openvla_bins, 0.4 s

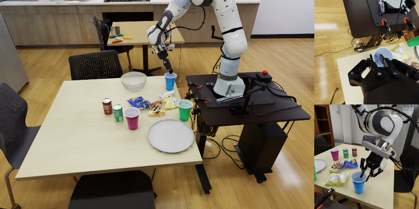R 104 -248 1559, 46 84 29, -15 40 -91, 33. Camera 859, 0 -80 -60

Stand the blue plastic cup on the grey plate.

132 136 131 127 128 129 94
